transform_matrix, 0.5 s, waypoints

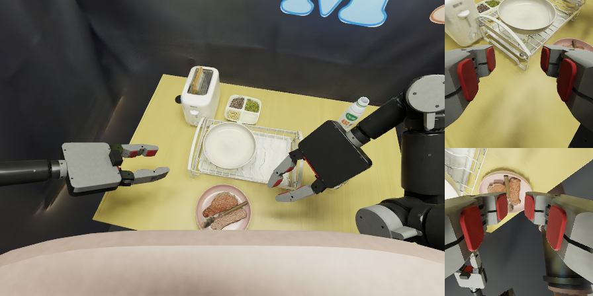R 275 -165 192, -24 55 -80, -91 -41 -1, 31. L 379 216 190, 38 -67 -64, -87 -50 1, 78. Base. Head 0 62. Camera 79 2 843, 47 0 -88, 0 -100 0
right matrix: 0.330 -0.912 -0.245 0.275 -0.724 -0.411 0.553 -0.165 -0.605 -0.006 -0.796 0.192; gripper: 0.031
left matrix: 0.326 -0.867 0.378 0.379 -0.553 -0.499 -0.668 0.216 0.767 0.009 -0.641 0.190; gripper: 0.078
base: 0.000 0.000 0.000
head: 0.000 1.082

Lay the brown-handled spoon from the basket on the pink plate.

done
